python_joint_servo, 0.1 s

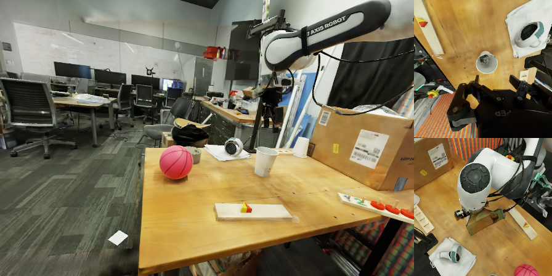R joints -6 24 21 -85 -20 101 122, 651 80 194, -4 -19 -98, 97 -23 0, 81. Camera 91 535 330, 91 -30 -29, -28 -95 13
arm.servo_j([-0.098, 0.411, 0.367, -1.483, -0.350, 1.764, 2.131])
arm.gripper.move(0.081)

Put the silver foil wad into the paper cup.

arm.servo_j([-0.169, 0.314, 0.390, -1.600, -0.240, 1.846, 2.058])
